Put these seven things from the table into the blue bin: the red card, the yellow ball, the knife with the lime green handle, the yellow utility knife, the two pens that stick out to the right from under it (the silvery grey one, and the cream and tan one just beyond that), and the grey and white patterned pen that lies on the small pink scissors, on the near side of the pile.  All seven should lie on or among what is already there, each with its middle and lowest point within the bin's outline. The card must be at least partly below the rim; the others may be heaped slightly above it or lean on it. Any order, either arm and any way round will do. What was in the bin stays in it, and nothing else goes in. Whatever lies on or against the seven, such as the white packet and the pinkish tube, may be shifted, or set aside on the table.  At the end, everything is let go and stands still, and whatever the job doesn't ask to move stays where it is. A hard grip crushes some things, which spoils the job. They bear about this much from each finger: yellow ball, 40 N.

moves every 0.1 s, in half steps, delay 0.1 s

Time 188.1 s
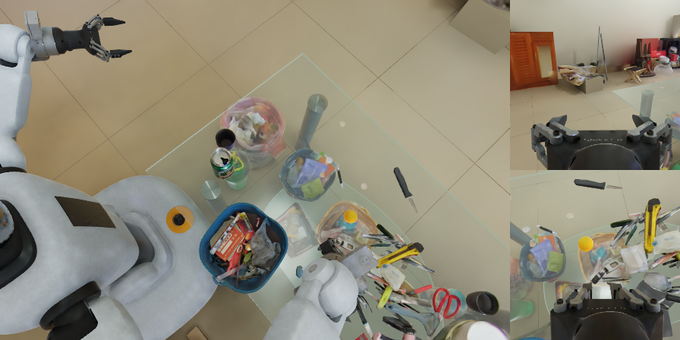C574 R558726266529592528555508417030e491607185 L405708413592525530531501405102e312729313

R638514475496520488507e539510562
R631522475494520487510e542516565
R629528476495522485507
R594542489497514492500
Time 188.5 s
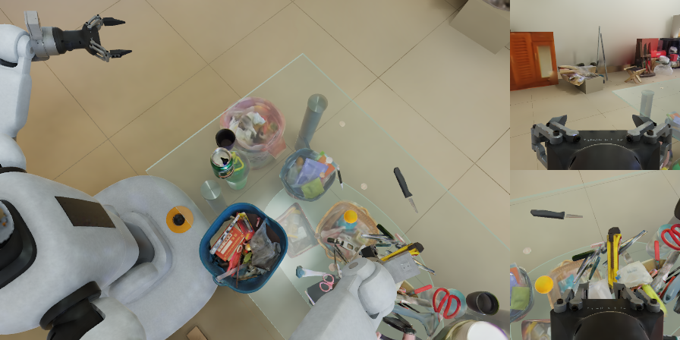C574 R586729261542589520542501409041e498610196 L405708413592525530531501405102e312729313

R565552499
R531534503
R509512499
hold
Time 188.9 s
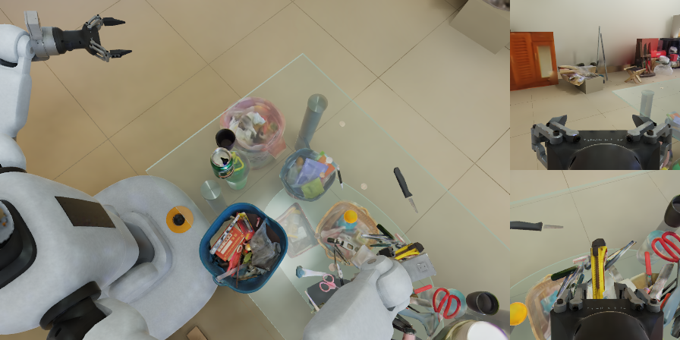C574 R594736261543589518540499408042e504616203 L405708413592525530531501405102e312729313

R501498503
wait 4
R511518506
R519538512500498500500
R518548509
R517546506
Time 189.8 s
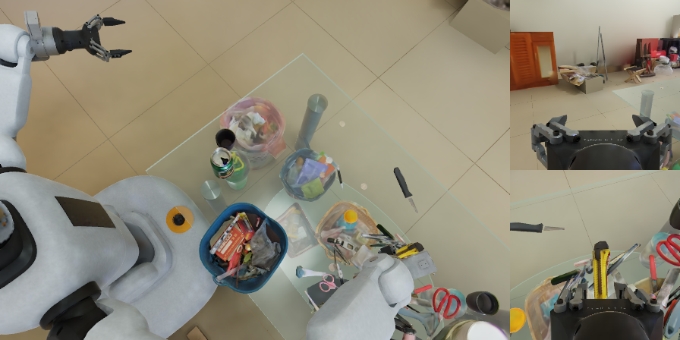C574 R597741263543588519541500409042e506619206 L405708413592525530531501405102e312729313

R517540506
R517538506e518534509
R510524502e511524500
R501512498
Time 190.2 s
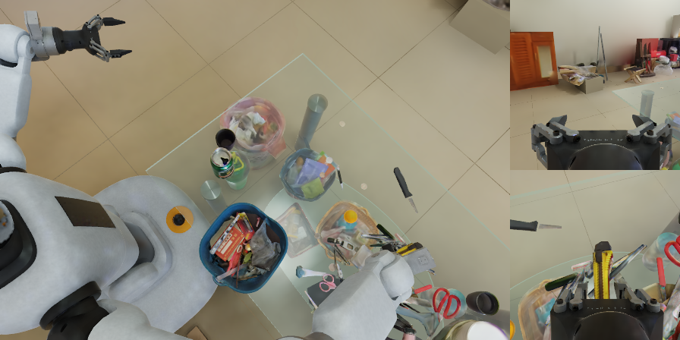C574 R600747265543588519542499409042e509624209 L405708413592525530531501405102e312729313

R498504495500500500472
R500502496500500500472
R497504497500500500480
R497502497500500500489
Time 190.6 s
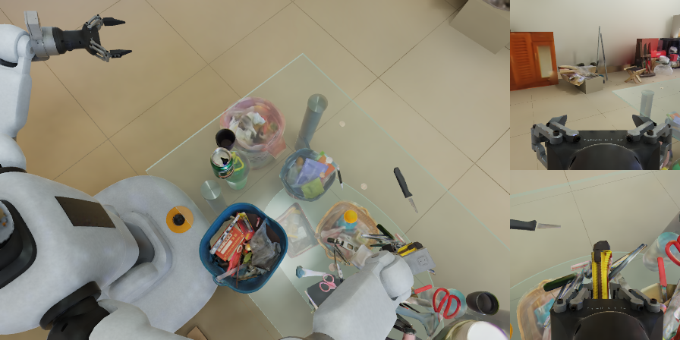C574 R600747264543588519542499409026e509625208 L405708413592525530531501405102e312729313

R497502497499500502489
R499502497499500502489
R500484500
R499468502
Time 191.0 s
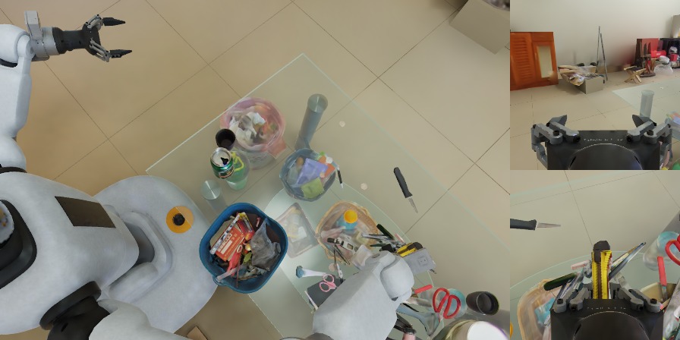C574 R599747264542589519542499409026e509624208 L405708413592525530531501405102e312729313

R490464522
R479472539
R470468546
R470456546
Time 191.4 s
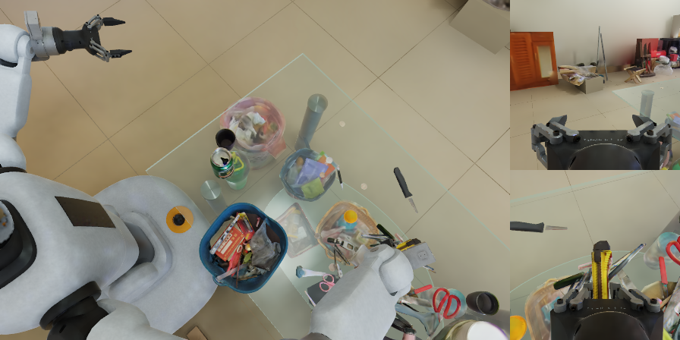C574 R595740269542589518541499409026e507620207 L405708413592525530531501405102e312729313

R475446533e487480478
R477444526e486484469
R488464515
R496484511
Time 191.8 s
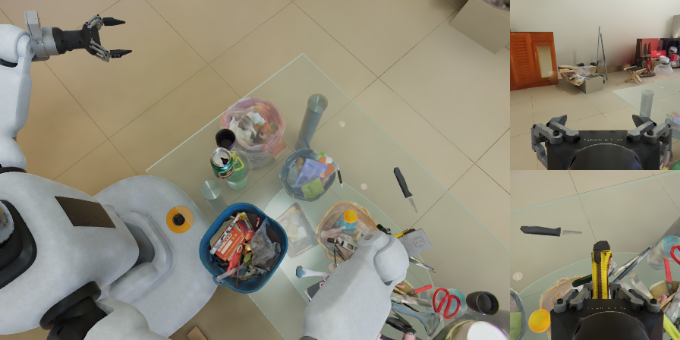C574 R592732273543588519542499409026e505618205 L405708413592525530531501405102e312729313

hold
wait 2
R468494501504494501490
R435490501507488505490
R397486500509482510490
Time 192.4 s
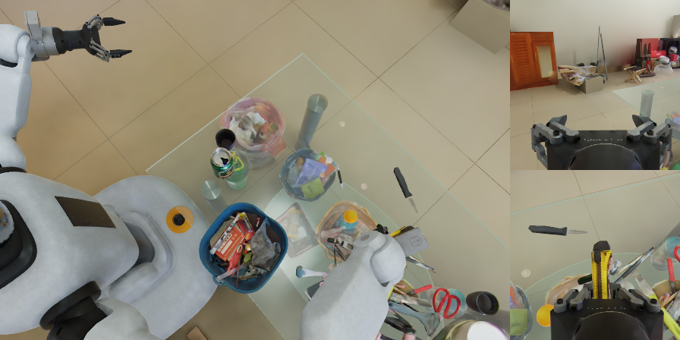C574 R583731273539589524547503412026e502617196 L405708413592525530531501405102e312729313

R376482500513476511490
R364480502515474512490
R363480501513476511490
R362478503513474511490e447492424
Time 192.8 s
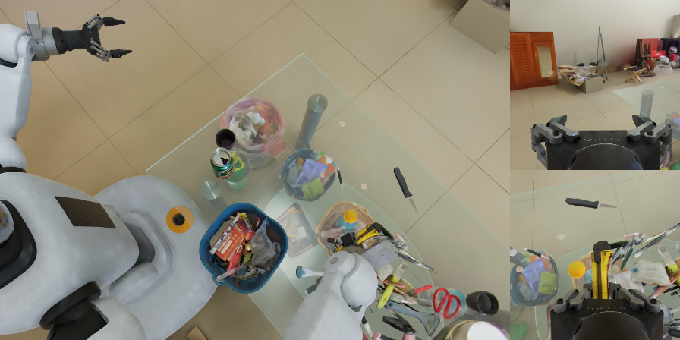C574 R560729273528589535559512421026e495616182 L405708413592525530531501405102e312729313

R362480503515474512490e445488436
R368486497511478511490
R368490497509480510490
R367490501512480509490e447470469
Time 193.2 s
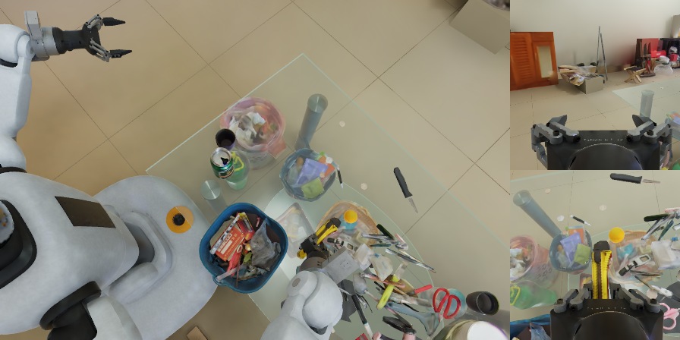C574 R533726273515588546571523433026e485614170 L405708413592525530531501405102e312729313

R367492501512480509490e446454486
R369498491507480509490
R367498495507480509490
R369496495510480508490e455462496
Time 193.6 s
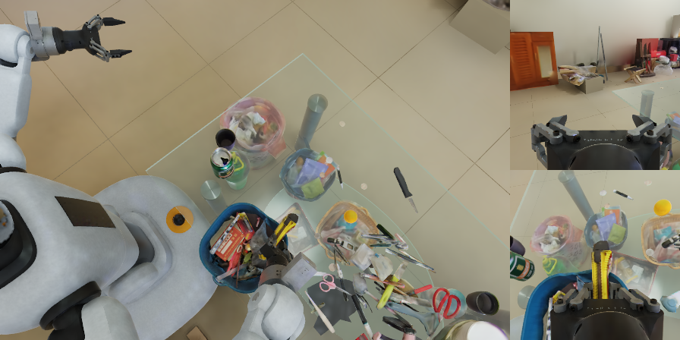C574 R502725273500584555578534448026e475608165 L405708413592525530531501405102e312729313

R368496497510480508490e456458503
R394516492505484508490
R419528495505486508490
R452542497502494505490
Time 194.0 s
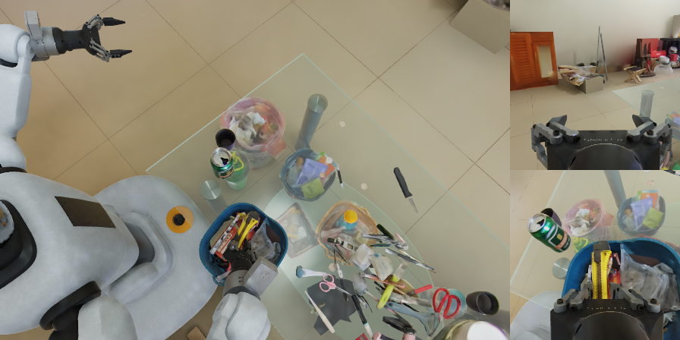C574 R484728273490581558582539459026e472607164 L405708413592525530531501405102e312729313

R475552499
R487534499
R492512499
R497504497500500500515
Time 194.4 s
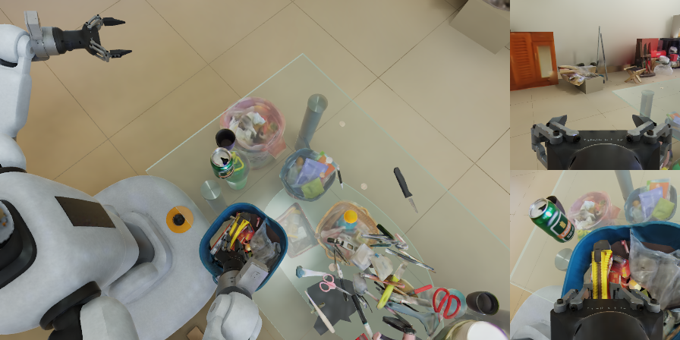C574 R482733273490581558582540459026e476610164 L405708413592525530531501405102e312729313

R499504497500500500515
R498502499500500500512
hold
hold
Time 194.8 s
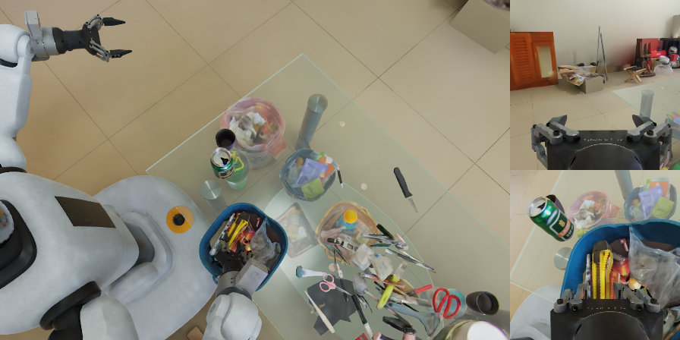C574 R481734272490581558582540459040e474609164 L405708413592525530531501405102e312729313

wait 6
R509470499
R518438498
R568440496493520497500
R614456494486538497500
